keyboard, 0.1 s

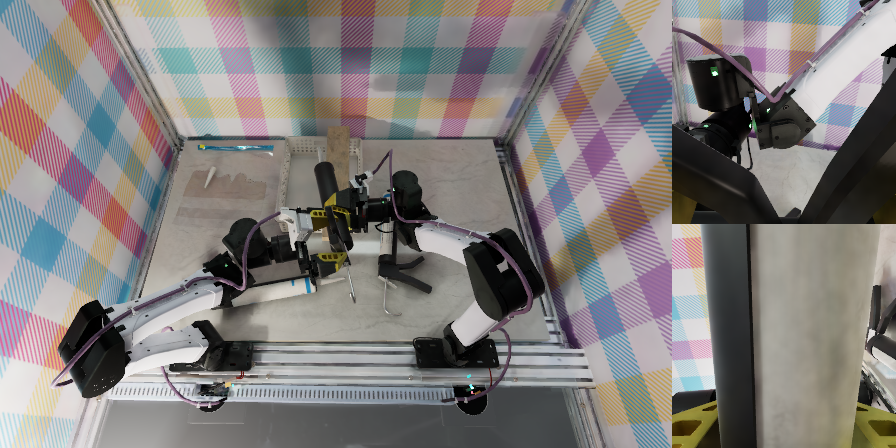R -19 738 472, -100 7 0, 7 100 -4, 49. L -3 672 367, 98 -3 21, 20 -6 -98, 84. Camera 980, -1 86 51, 100 1 0

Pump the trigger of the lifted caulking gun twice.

R> x43 L> s2 i2 q1 x31
